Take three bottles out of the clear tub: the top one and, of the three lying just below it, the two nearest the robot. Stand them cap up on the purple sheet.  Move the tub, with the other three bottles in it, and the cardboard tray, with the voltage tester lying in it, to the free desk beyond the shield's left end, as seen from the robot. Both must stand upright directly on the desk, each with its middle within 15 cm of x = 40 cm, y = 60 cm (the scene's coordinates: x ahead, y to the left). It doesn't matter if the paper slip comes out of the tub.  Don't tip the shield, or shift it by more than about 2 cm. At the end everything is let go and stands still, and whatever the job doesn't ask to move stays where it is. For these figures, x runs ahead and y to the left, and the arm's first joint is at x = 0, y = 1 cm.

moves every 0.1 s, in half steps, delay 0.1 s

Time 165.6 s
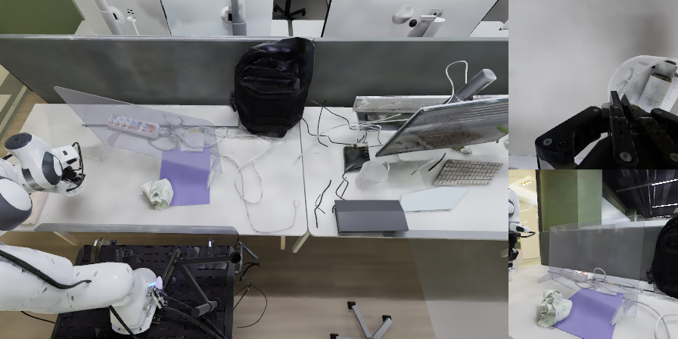C563 R304734351484599502401484506004e368597275

R417514487498490499496
R414516488497490501496
R405516488498488499496
R421514487497490501496
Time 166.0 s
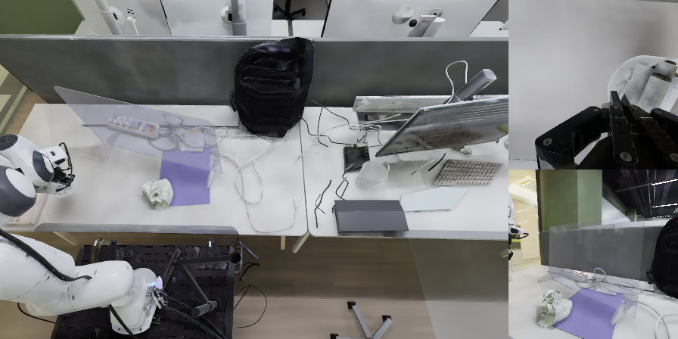C563 R292735350484599501401484501004e365600281

R422524485498490499496
R424534486498490499496
R417540487498490499496
R431564490498492499496
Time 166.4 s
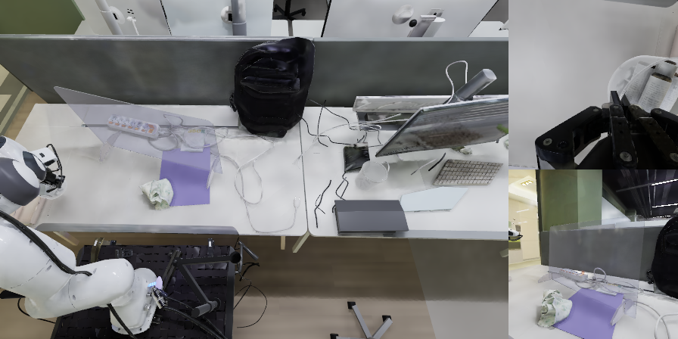C563 R280738349484599500401484497004e361604287

R450580493498494499496
R468588497
R483584498
R489572499
